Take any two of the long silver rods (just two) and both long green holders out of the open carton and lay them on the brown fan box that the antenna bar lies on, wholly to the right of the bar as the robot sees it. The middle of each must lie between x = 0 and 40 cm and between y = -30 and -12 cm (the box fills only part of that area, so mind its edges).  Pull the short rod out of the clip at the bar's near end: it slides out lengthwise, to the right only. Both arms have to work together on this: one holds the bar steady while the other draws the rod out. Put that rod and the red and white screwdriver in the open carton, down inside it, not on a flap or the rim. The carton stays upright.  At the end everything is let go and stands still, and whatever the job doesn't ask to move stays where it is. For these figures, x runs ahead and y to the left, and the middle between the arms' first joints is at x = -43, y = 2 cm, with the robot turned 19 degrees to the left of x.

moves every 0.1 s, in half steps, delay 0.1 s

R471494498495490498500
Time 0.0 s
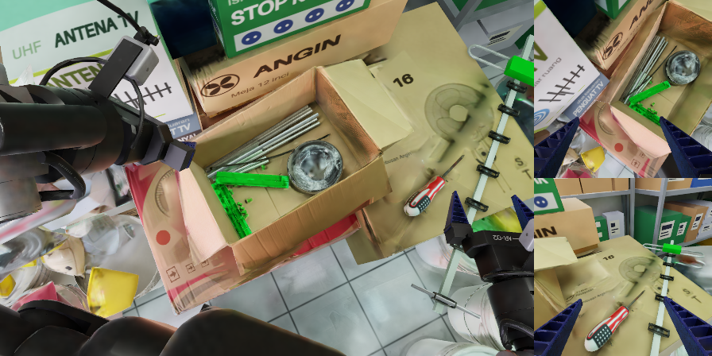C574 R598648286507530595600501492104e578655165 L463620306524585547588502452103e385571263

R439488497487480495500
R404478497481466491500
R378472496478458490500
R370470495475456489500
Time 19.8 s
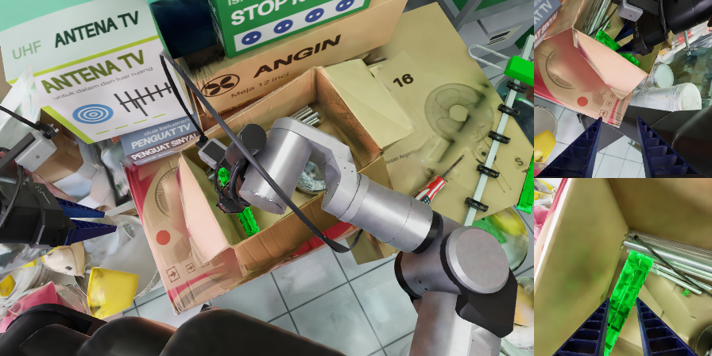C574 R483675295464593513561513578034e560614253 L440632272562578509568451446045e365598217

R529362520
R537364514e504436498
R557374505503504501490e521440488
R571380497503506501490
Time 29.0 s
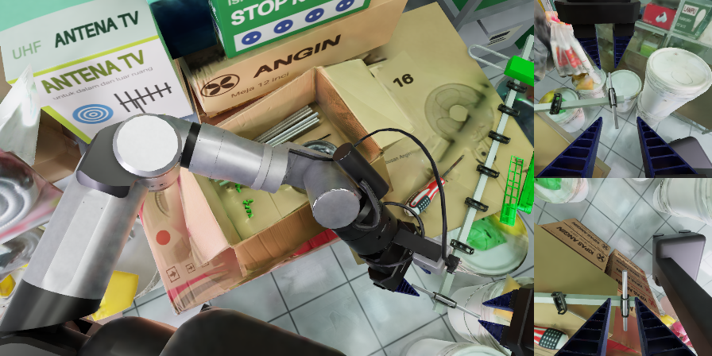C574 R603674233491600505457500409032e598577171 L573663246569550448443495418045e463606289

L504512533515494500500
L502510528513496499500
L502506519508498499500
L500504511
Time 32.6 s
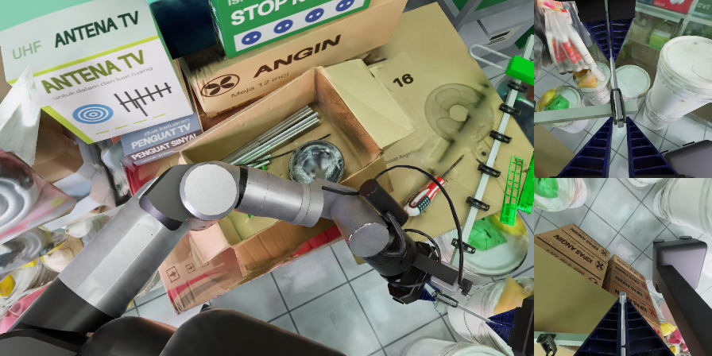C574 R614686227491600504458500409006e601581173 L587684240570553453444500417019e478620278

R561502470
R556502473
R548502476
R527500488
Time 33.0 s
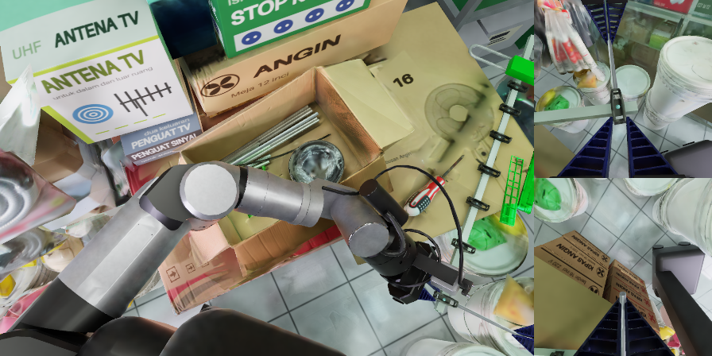C574 R625686221492600504458500409006e601582173 L587684240570553453444500417019e478620278

R509500496
hold
hold
R499468503 L500500500500500500519
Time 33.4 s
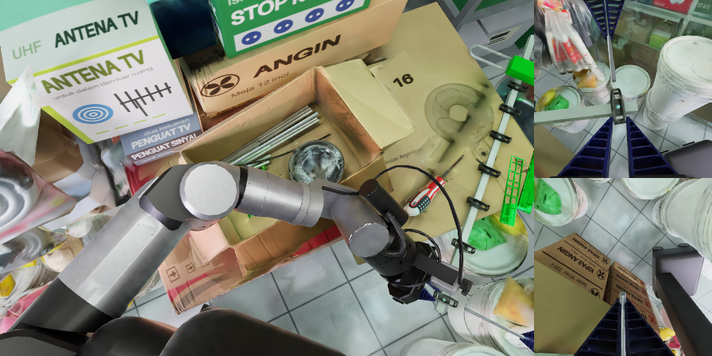C574 R628686220492600504457500410006e601582173 L587684240570553453444500417019e478620278

R500436500 L500500500500500500519
R492394512504498498495 L479482516500500500514
R477374521502494499495 L457462530e451484542
R440394547505482496495 L441426544e431456555
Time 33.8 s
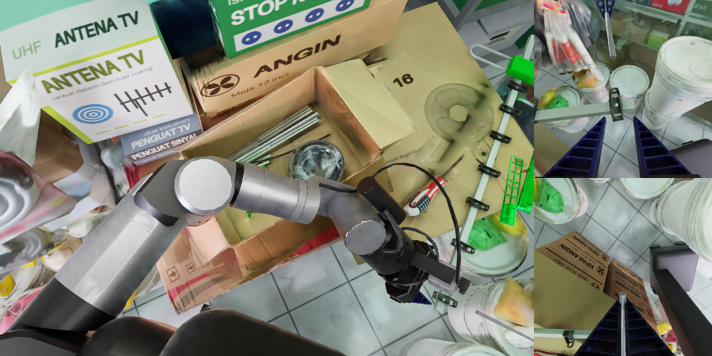C574 R626671220491600503458499409006e598577171 L585681242570554452444500417037e474618281

R408424568506472495495 L434396534
R384450574505466498495 L415398536497494503500
R381464578507464497495 L394414532495490509500
R377470577507464497495 L375438530498488514500
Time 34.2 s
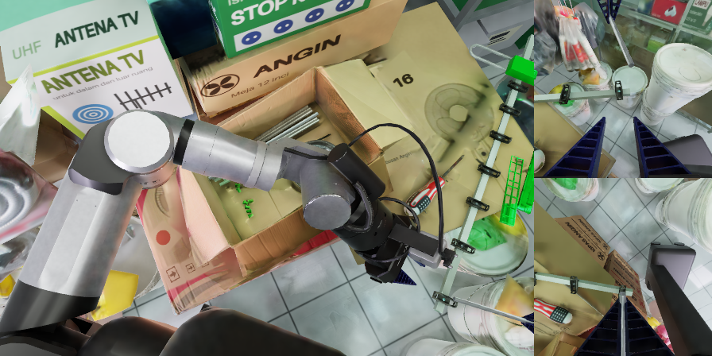C574 R607656233493600505475503403006e597574170 L569662251571554454447497415037e457604291

R379468576507464497495 L368450529496484515500
R380468578507464497495 L364458524494482516500
R380468578507464497495 L365460526491480515500
R380466578507464497495 L364460524489476514500
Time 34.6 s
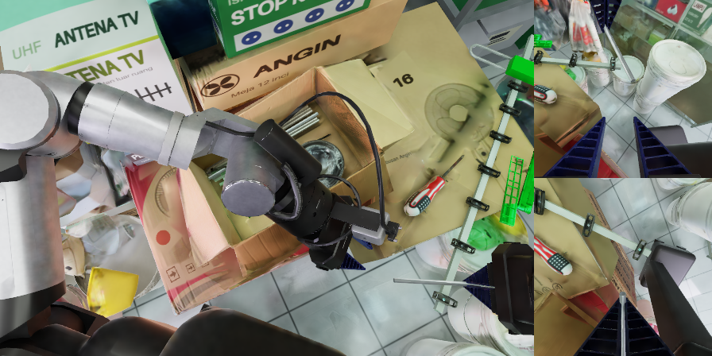C574 R582651249493600507499507400006e602582183 L542651258570560461460488409037e431586292

R380466578509464496495e504568645 L362462525484472514500
R378466579509464496495e482548651 L362464520482468513500
R377466577508466499495 L365464521479464512500
R382470579505464498495 L363466518478462510505
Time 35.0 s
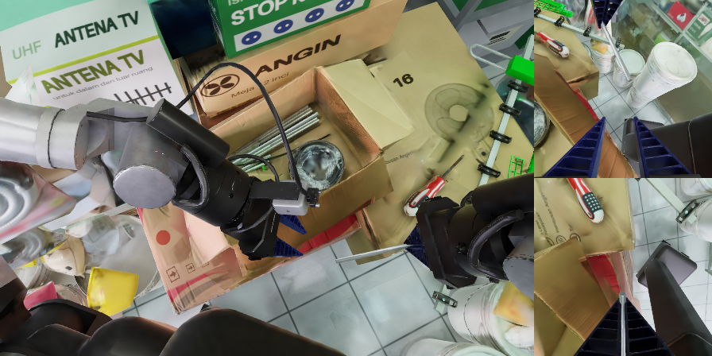C574 R557645265494599510525511404006e601593211 L513643264572562469482474405037e401579281

R384476583505464496495 L363466518479458512505
R388484588503462492495e407470614 L362468516478454514512
R391490589500460491495e394462600 L365466517480452513510
R398504594500462491495 L364468515482448513518
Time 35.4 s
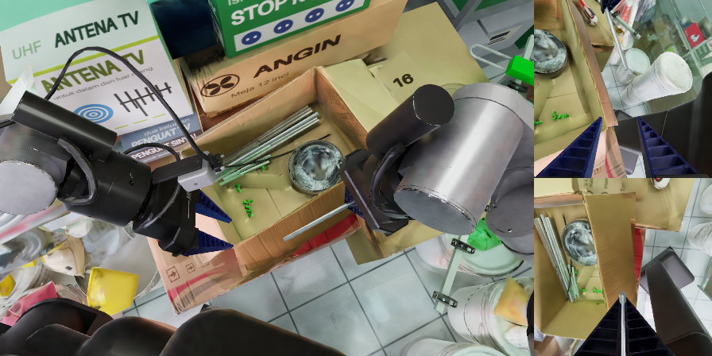C574 R533641282495599510552512415006e584592237 L484636268573566482515459410048e376581254

R400516595498462490495 L364468515482446514513
R418556572493468490495 L364468515481446517520
R435592551489476490495e399518543 L362466520483446516514
R463622525485484491495e431534527 L387472518486456513515
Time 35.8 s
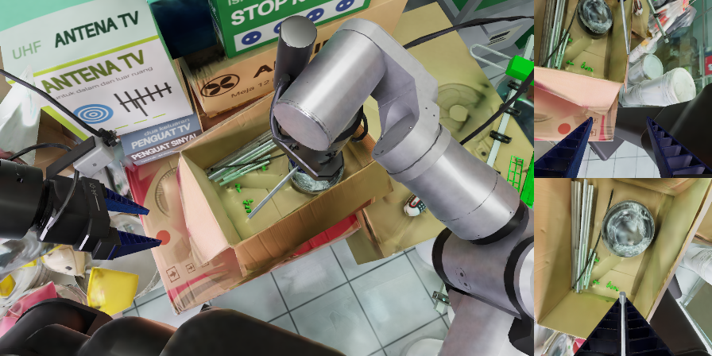C574 R513649299499600506574505433006e560592253 L455630270568574500552452430073e367588226

R485630507488494492495 L414478514489464509508
R496626495486496493495 L458488508495480504500
R492614493487496495495 L487494506500494500500
R495590498492498497495
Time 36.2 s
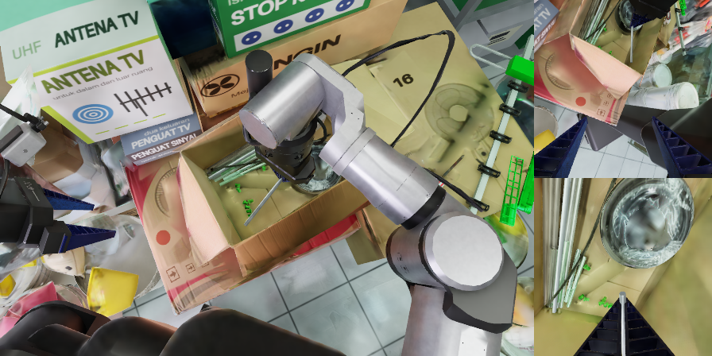C574 R509675300505600497578494438006e549602257 L440626272563578508568452445083e367589215

R498576496495498498495
R500558500
R500548500
R500524500500502500515
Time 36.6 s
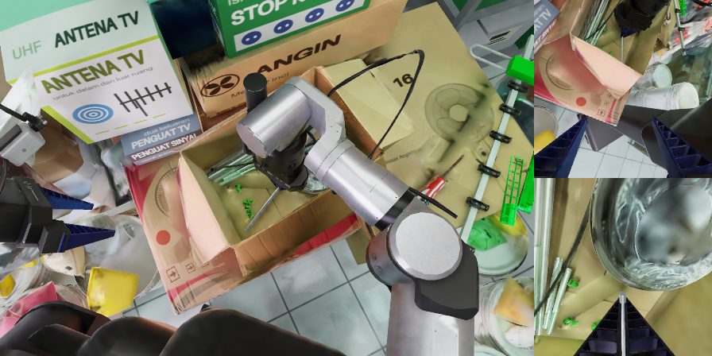C574 R509689300506600494579491439006e545609257 L440626272563577509568452445083e367589215

R500508500500502500515
R499500503500500500512
hold
hold
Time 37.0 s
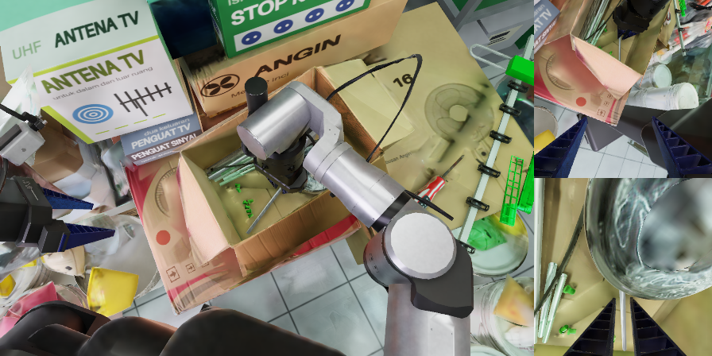C574 R509691299506600493579491439020e544611257 L440626272563577509568451445083e367589215

hold
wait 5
R494466505
R488434512
R481432541524512496500
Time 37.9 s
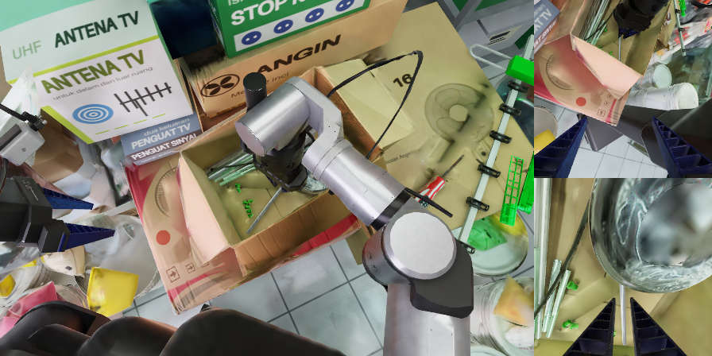C574 R508687300506600493579491439021e544609258 L440626272563577509568451445083e367589215

R480448564544526491500
R486476566552526490500
R489502564554526489500
R493516558553526487500
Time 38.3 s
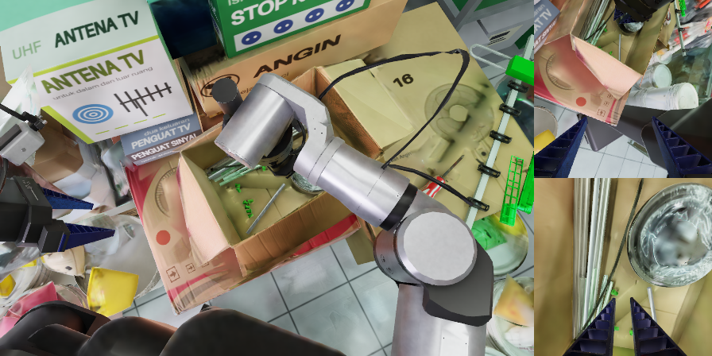C574 R505679314514596523565508424021e545602258 L440626272563577509568451445083e367589215

R491516557553526487500
R491514543542518490500
R492512532530514493500
R497506517516508497500
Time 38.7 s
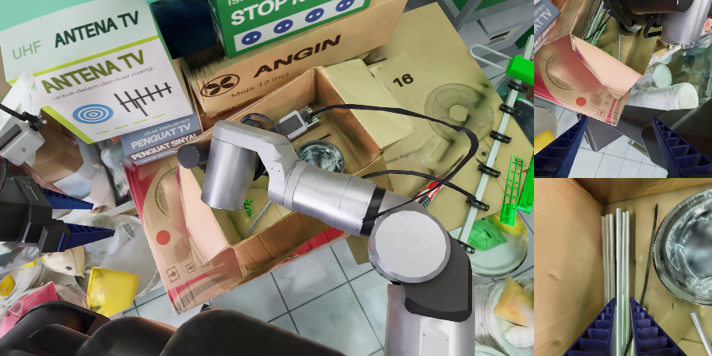C574 R504681325528582550552531421021e541603258 L440626272563577509568451445083e367589215

hold
hold
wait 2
R504502505
R505506506
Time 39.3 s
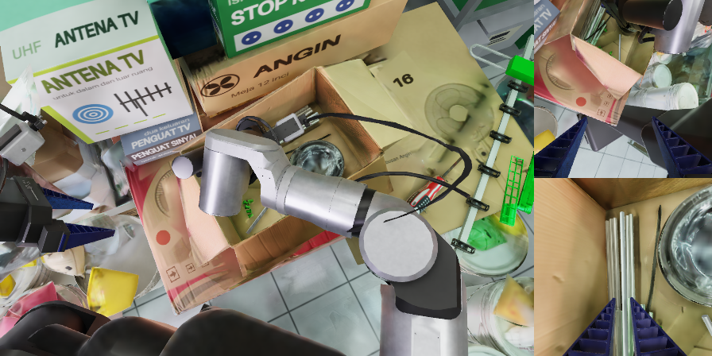C574 R504682326530579554551534421021e539604258 L440626272563577509568451445083e367589215

R508510507
R505512506
R505512506
R502512505
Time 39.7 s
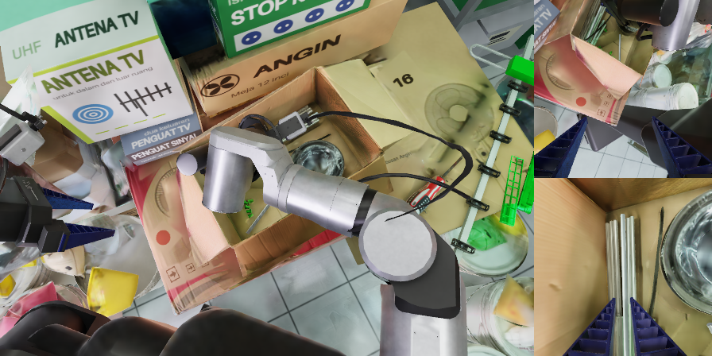C574 R505683328530579554551535421021e539605258 L440626272563577509568451445083e367589215

R502508504
R501508502
R502510504
R502512504
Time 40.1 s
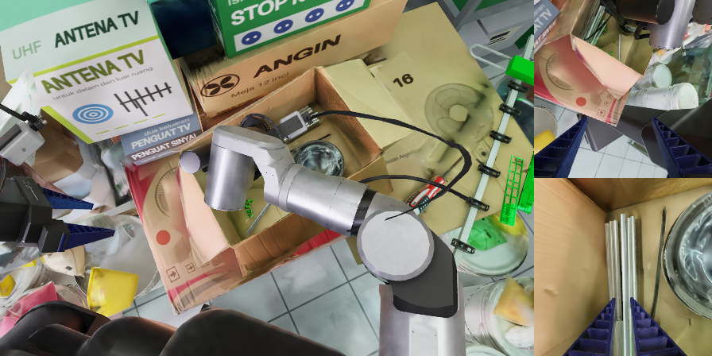C574 R506684329530579554551535421021e539606258 L440626272563577509568451445083e367589215

R502512505
R502512505
R502512505
R502510504
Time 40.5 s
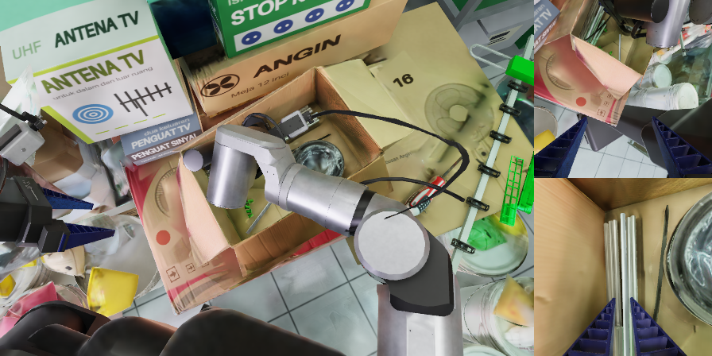C574 R506686330530579554551535421021e539607258 L440626272563577509568451445083e367589215

R503510503
R502508504
R501508502
R501508502
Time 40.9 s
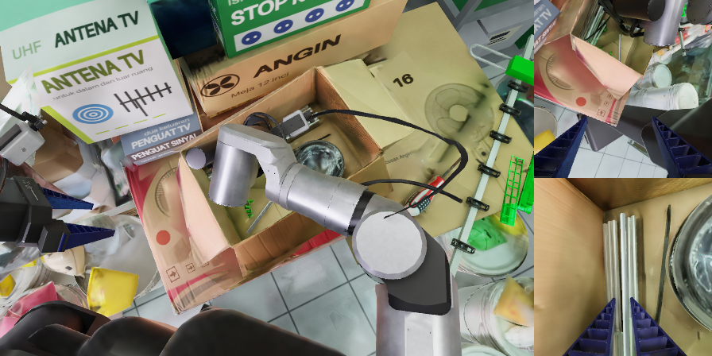C574 R507688331530579554551535421021e538608258 L440626272563577509568451445083e367589215

R501510502
R501510502
R500500500
hold
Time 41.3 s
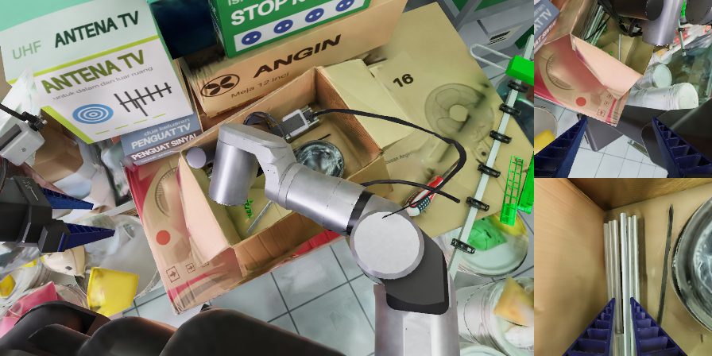C574 R507688332530579554551535421021e538609258 L440626272563577509568451445083e367589215

R500500500
hold
R501498497500500500509
R502496495500500500509
R503498492500500500508
R503500492
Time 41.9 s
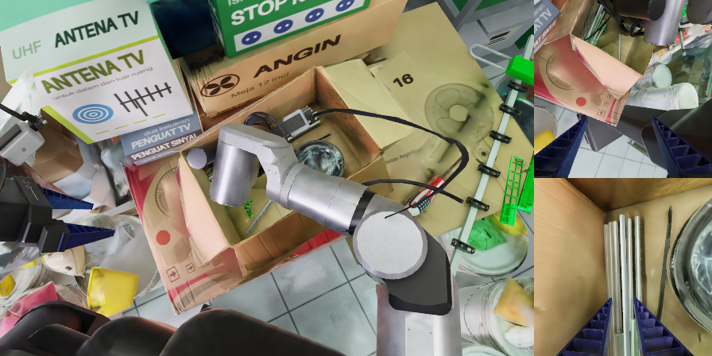C574 R507687331529579554551535421030e539608258 L440626272563577509568451445083e367589215

R502500495
R503502497
hold
hold
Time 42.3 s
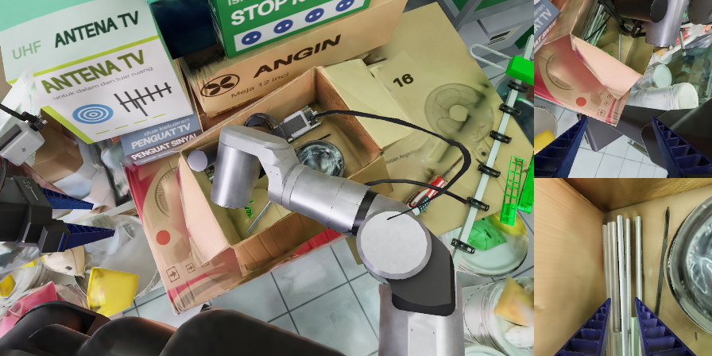C574 R508687331529579554551535421032e540608258 L440626272563577509568451445083e367589215

R501506497497500499492
R503508497497500499492
R501510497497500499491
R502510499500500500495
R499510498500500500495
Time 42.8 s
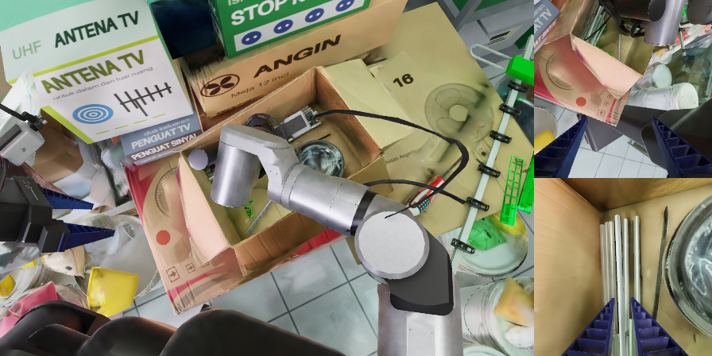C574 R508688330530579553551534421021e539608258 L440626272563577509568451445083e367589215

R498510496
R498508496498500501482
R498506496498500501483
R499504498500500500490
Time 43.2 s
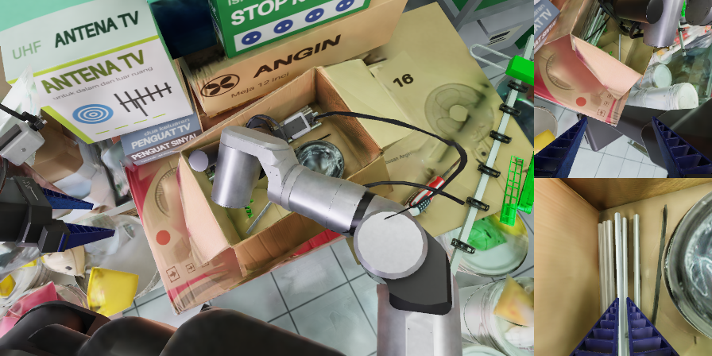C574 R508689330530579553551534421011e539609258 L440626272563577509568451445083e367589215

R499504498500500500490
R499504498500500500490
R499504498
R499504498
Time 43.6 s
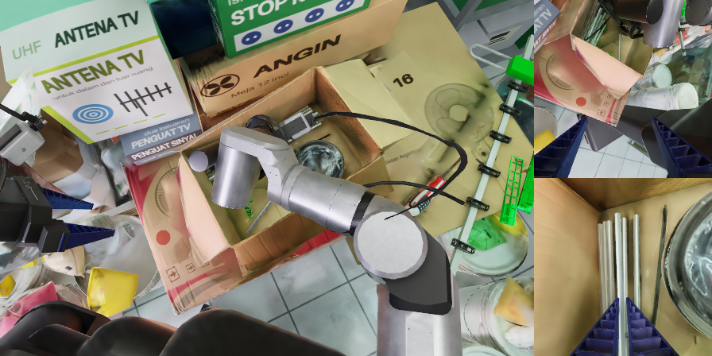C574 R508689330530579553551534421011e539609258 L440626272563577509568451445083e367589215

R499504498
R499504498
R499504498
R499488498506498495490
R497472499515498489490
R495452498522496481495
R492438497529494476500
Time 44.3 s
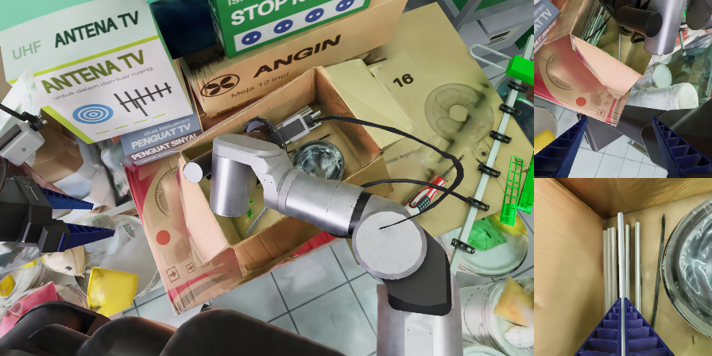C574 R509685330535573559553537423006e538607258 L440626272563577509568451445083e367589215

R489442496527494477500
R489452496522496481496
R493474499511496491496
R496492500e502506499
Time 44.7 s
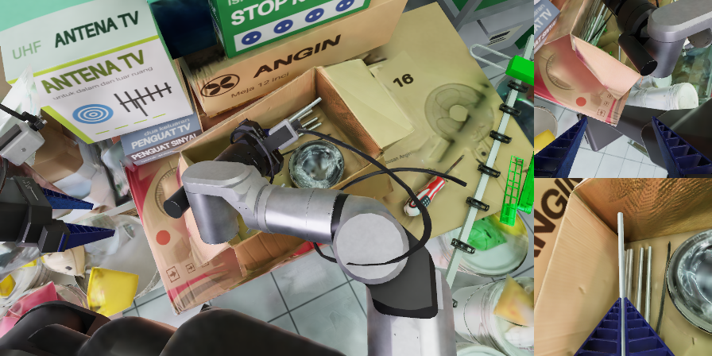C574 R507675330542556571560541431006e534604258 L440626272563577509568451445083e367589215

Re504508500
hold
hold
hold
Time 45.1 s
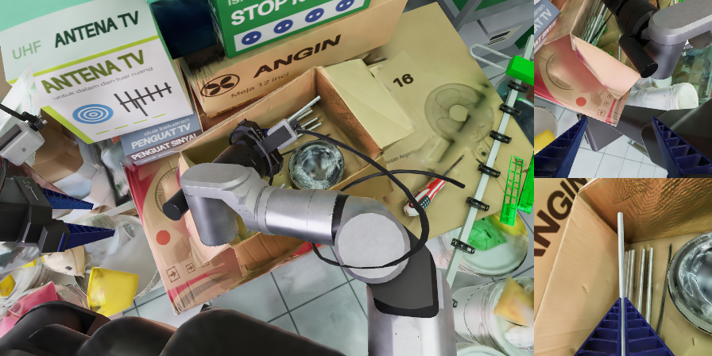C574 R507674330542556572561541432006e534604258 L440626272563577509568451445083e367589215

R498472501512498492496
R498444501523496483496
R517426514522494481495
R542416529517496484496
R571416540509500491495
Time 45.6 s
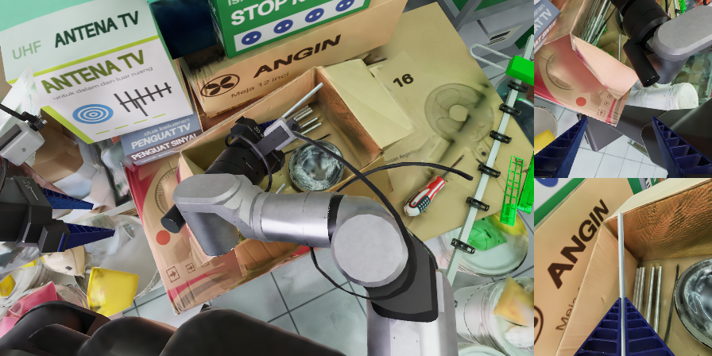C574 R510662332545541579567543439006e535600258 L440626272563577509568451445083e367589215

R577426544500500500495
R579416524483504510496
R571402501469508518495
R562392477461508524495e574446469
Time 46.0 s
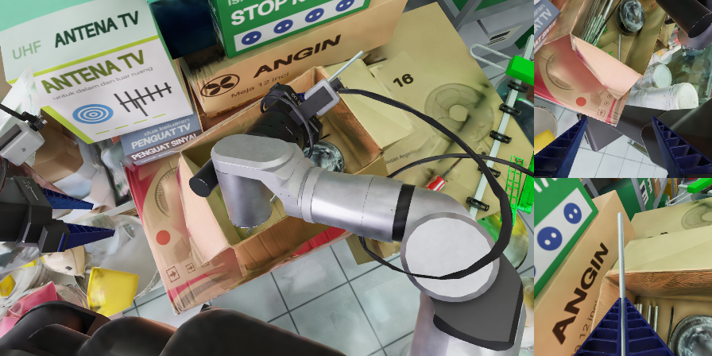C574 R527646337546549574565539434006e549588255 L440626272563577509568451445083e367589215

R560398458453510528495e555460471
R584434449454504519495
R612456452461496506496
R631490454470490496496
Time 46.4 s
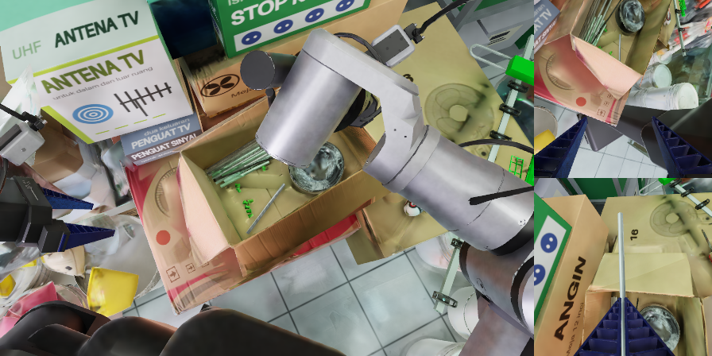C574 R543630328540576552559522423006e562579248 L440626272563577509568451445083e367589215

R632508458476486491495
R632518458475484489496
R632518458475482489496
R635518459477482488496
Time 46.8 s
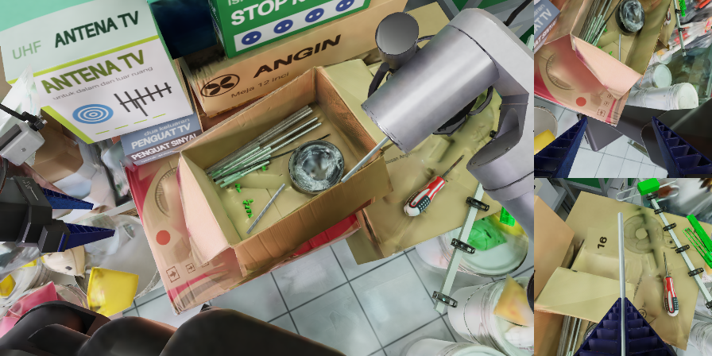C574 R571630319540582541569502428006e577579239 L440626272563577509568451445083e367589215

R633518460477482488496
R632518458477484488496
R634516457477484488496
R635520459477484488496
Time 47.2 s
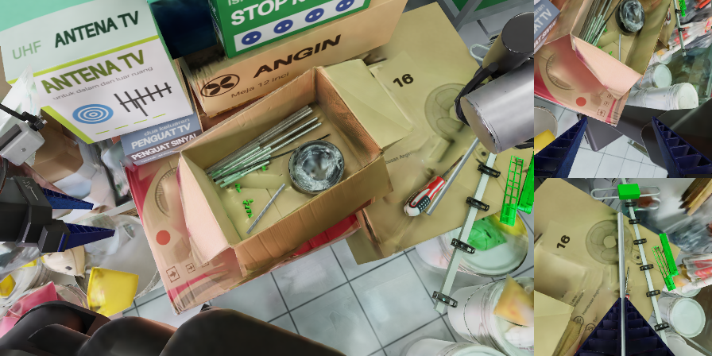C574 R599633310542585533579484440006e588581230 L440626272563577509568451445083e367589215

R636522461477486488496
R626550472480488489496
R616574485483490492496
R588608500489494496496
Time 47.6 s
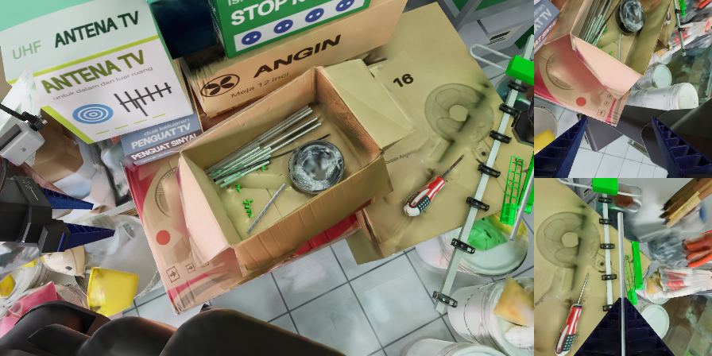C574 R625641304546585525583469454006e592585227 L440626272563577509568451445083e367589215

R560624517495500498496
R542636525e484582542
R539634528e471590548
R530612522
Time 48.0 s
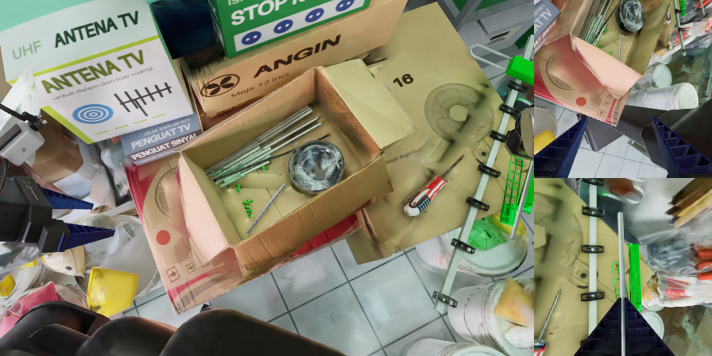C574 R637665309547585523583465457006e590598233 L440626272563577509568451445083e367589215

R525584513
R516540506
R505512498
hold
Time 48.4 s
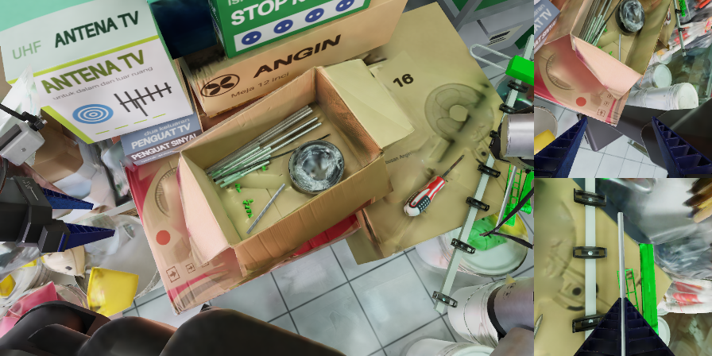C574 R641680311547586522583466457006e584608240 L440626272563577509568451445083e367589215

hold
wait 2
R501520502
R501542502500498500496
R501554497
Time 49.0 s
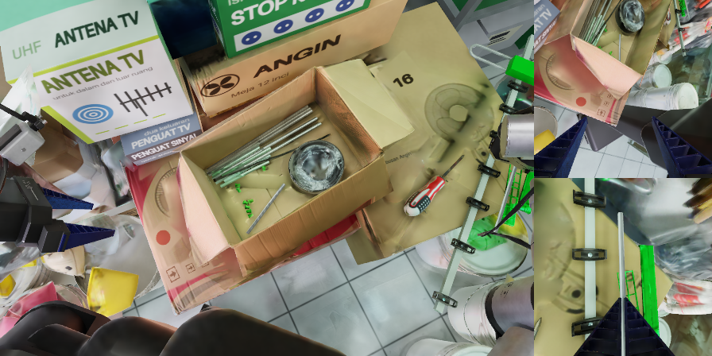C574 R641682312547585523583466457006e583609240 L440626272563577509568451445083e367589215

R503550497
R501530497500500500514e497516499
R501512497500500500510e507506492
R502502499500500500507
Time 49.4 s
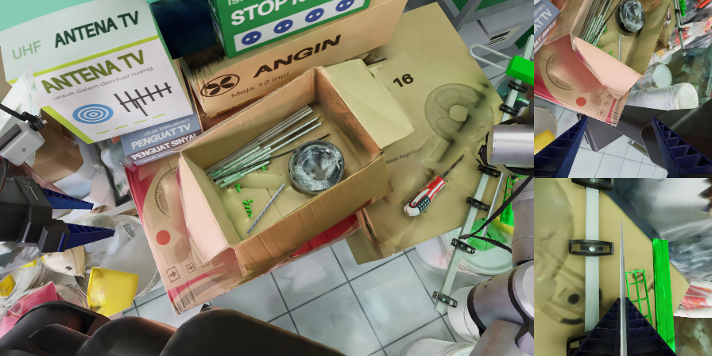C574 R641689312547585523584466457012e581613242 L440626272563577509568451445083e367589215

hold
Re508498494
Re508498494
Re508498494
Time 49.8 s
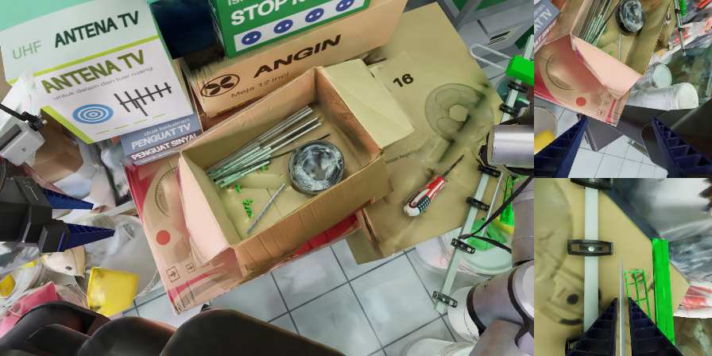C574 R642690312546586523584466457016e581614242 L440626272563577509568451445083e367589215

Re508498494
Re508498494
Re508498494
R493468494e532476474
R489438490e550456460
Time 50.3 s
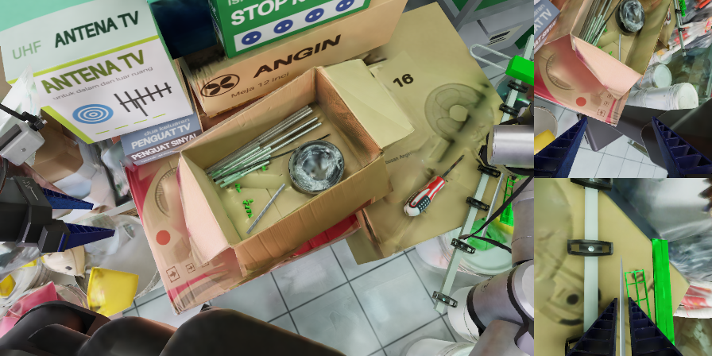C574 R641689311547586522584466457016e582612241 L440626272563577509568451445083e367589215

R472400491502498499500
R452382491503500501500
R418392502507502506500
R389416511511508510500
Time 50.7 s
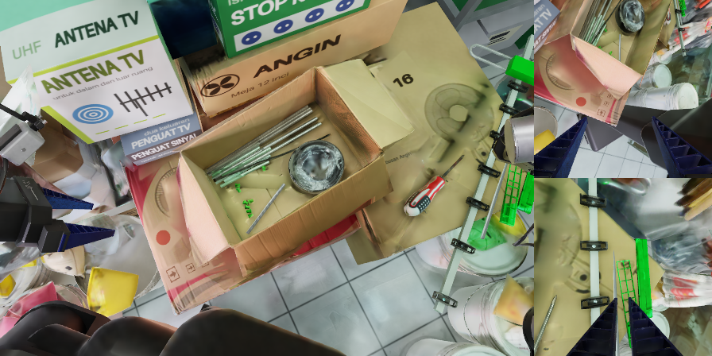C574 R634669308546586522583467454016e590601233 L440626272563577509568451445083e367589215

R372436514511510510500
R373442515511510510500
R371446514511510510500e485488516
R369444515513512509500e479488522
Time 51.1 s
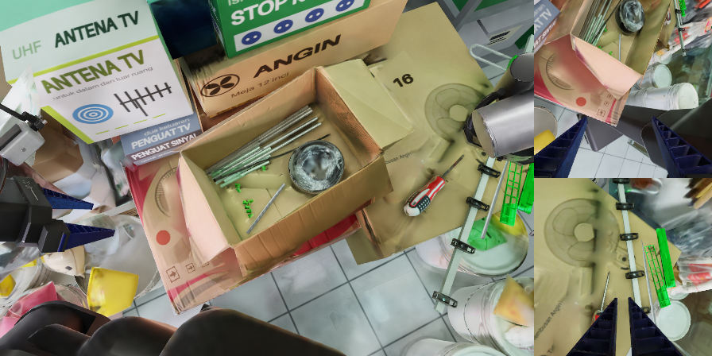C574 R609656311542587525580478444016e590593233 L440626272563577509568451445083e367589215

R367446516514512511500
R371444516512510512500
R371444516512512512500
R371444514513512509500
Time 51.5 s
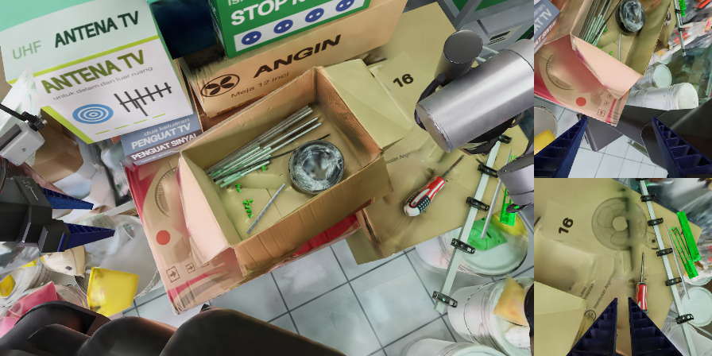C574 R582645313537588529574490434016e583590238 L440626272563577509568451445083e367589215

R371446514513512509500
R372448514512512512500e438454528
R370464513512514512500e435458527
R370478513516516510500
